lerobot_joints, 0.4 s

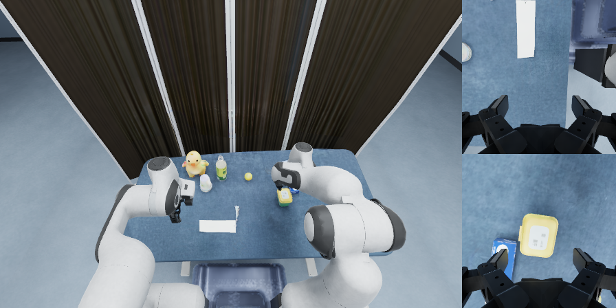R joints -6 9 4 -130 0 139 119, 531 -259 161, 0 1 -100, -25 97 1, 85. L joints 1 -39 0 -154 0 113 45, 329 258 313, -2 0 -100, -100 -2 2, 85. Camera -62 24 1168, 63 2 -77, 1 -100 -2
{"right_j1.pos": -5.7, "right_j2.pos": 9.0, "right_j3.pos": 4.3, "right_j4.pos": -130.4, "right_j5.pos": 0.3, "right_j6.pos": 139.3, "right_j7.pos": 119.2, "right_grip.pos": 100, "left_j1.pos": 1.1, "left_j2.pos": -39.4, "left_j3.pos": 0.3, "left_j4.pos": -153.6, "left_j5.pos": 0.2, "left_j6.pos": 113.1, "left_j7.pos": 45.3, "left_grip.pos": 100}

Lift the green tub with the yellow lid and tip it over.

{"right_j1.pos": -5.0, "right_j2.pos": 15.7, "right_j3.pos": 3.4, "right_j4.pos": -129.3, "right_j5.pos": -1.2, "right_j6.pos": 144.9, "right_j7.pos": 129.7, "right_grip.pos": 100, "left_j1.pos": 1.1, "left_j2.pos": -39.4, "left_j3.pos": 0.3, "left_j4.pos": -153.6, "left_j5.pos": 0.2, "left_j6.pos": 113.1, "left_j7.pos": 45.3, "left_grip.pos": 100}
